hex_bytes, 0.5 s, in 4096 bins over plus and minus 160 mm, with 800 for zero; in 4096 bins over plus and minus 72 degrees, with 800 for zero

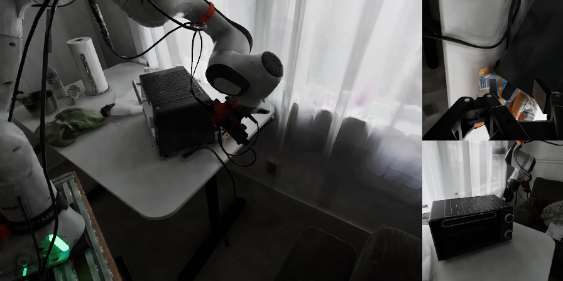R -8 513 712, -39 81 44, -68 -57 46, 47. Camera 646, -4 62 78, 100 7 0

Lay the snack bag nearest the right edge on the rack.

6516CD85073D792905779
